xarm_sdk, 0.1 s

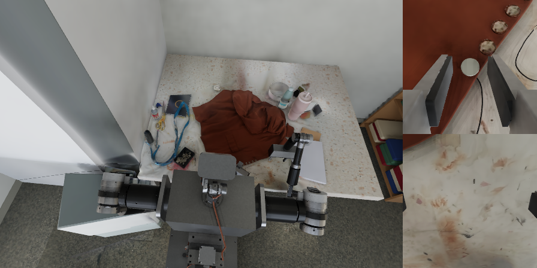R 391 -417 72, 1 -1 -100, 0 -100 1, 82. L 348 -192 24, 62 -35 -70, -50 -87 0, 23. Camera -184 34 1302, 50 3 -86, 9 -100 2
right.set_servo_cartesian([390.7, -416.9, 72.3, 179.7, -0.4, 0.1])
right.set_gripper_position(850)
left.set_servo_cartesian([348.2, -192.4, 23.9, -179.7, -45.3, -30.0])
left.set_gripper_position(243)

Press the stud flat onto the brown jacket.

right.set_servo_cartesian([390.7, -416.9, 72.3, 179.6, -0.4, 0.1])
left.set_servo_cartesian([347.5, -191.5, 27.6, -179.6, -45.3, -30.0])
left.set_gripper_position(241)
